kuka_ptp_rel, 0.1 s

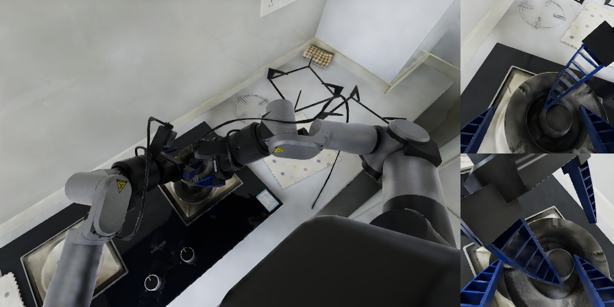R joints -33 -66 24 -120 107 -53 75, 439 -115 107, 47 59 -66, 85 -51 14, 80. L joints -66 29 -38 -76 -100 -61 -67, 488 -108 118, 19 -75 -63, -93 -34 14, 96. Camera 138 11 741, 39 -32 -87, -63 -77 0

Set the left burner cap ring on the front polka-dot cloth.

R: PTP_REL {A1 0.13, A2 -0.07, A3 -0.07, A4 0.04, A5 -0.10, A6 0.11, A7 -0.19}
R: GRIP(39.3)
L: PTP_REL {A1 0.02, A2 -0.02, A3 0.00, A4 -0.05, A5 -0.04, A6 0.06, A7 -0.07}
L: GRIP(98.4)
